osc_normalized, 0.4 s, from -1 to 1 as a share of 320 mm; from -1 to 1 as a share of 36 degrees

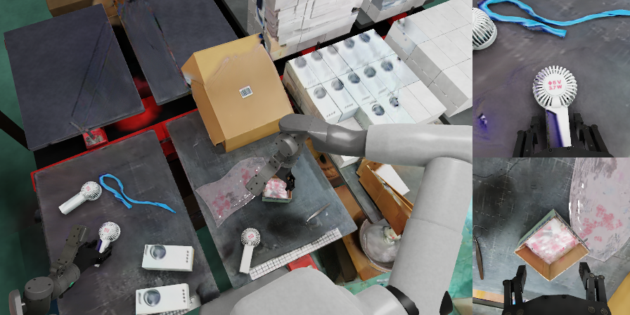R 402 -212 110, -2 4 -100, 94 34 0, 71. L 468 374 20, 48 -44 -76, -67 -74 1, 47. Camera 121 66 1043, 39 -18 -90, -42 -91 0

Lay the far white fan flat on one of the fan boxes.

[0.000, 0.000, 0.000, 0.000, 0.000, 0.000, -1.00, 0.000, -0.001, 0.000, -0.002, 0.002, -0.011, 0.59]
